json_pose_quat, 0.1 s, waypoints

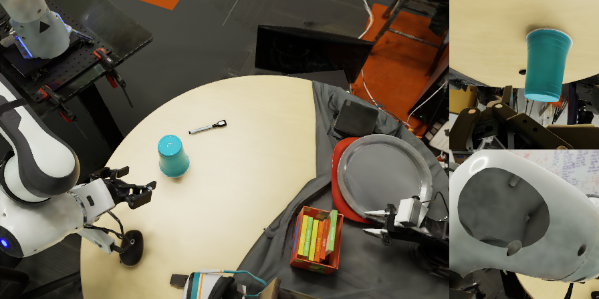R 639 -120 135, -5 78 -62, -97 -19 -16, 85. Camera 1026 -239 966, -31 34 -89, 73 68 1
{"arm": {"position": [0.639, -0.120, 0.135], "rotation": [0.329, -0.717, 0.544, 0.286], "gripper": 0.085}}

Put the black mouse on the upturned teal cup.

{"arm": {"position": [0.678, -0.191, 0.136], "rotation": [0.164, -0.845, 0.486, 0.149], "gripper": 0.074}}
